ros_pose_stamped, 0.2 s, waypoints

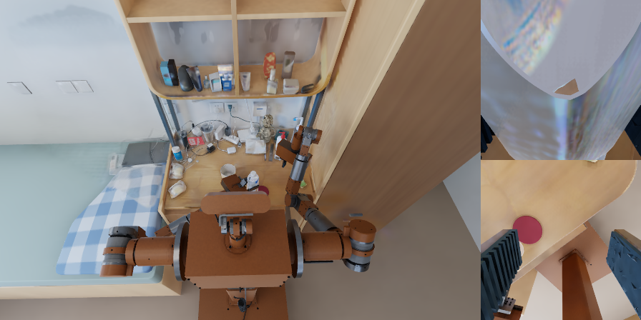R 458 -259 271, 0 0 -100, -64 -77 0, 56. L 455 -79 135, 49 -83 -28, -86 -51 0, 58. Camera -191 -14 1339, 55 0 -83, -3 -100 -2
right_pose: {position: {x: 0.4583, y: -0.2588, z: 0.2711}, orientation: {x: -0.940, y: 0.340, z: -0.002, w: 0.000}}
right_gripper: {position: 0.0559}
left_pose: {position: {x: 0.4551, y: -0.0789, z: 0.1351}, orientation: {x: 0.696, y: -0.396, z: 0.519, w: 0.298}}
left_gripper: {position: 0.0576}

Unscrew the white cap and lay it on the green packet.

right_pose: {position: {x: 0.4581, y: -0.2648, z: 0.2711}, orientation: {x: -0.939, y: 0.343, z: -0.001, w: 0.000}}
right_gripper: {position: 0.0563}
left_pose: {position: {x: 0.4521, y: -0.1989, z: 0.1351}, orientation: {x: 0.672, y: -0.434, z: 0.503, w: 0.327}}
left_gripper: {position: 0.0463}
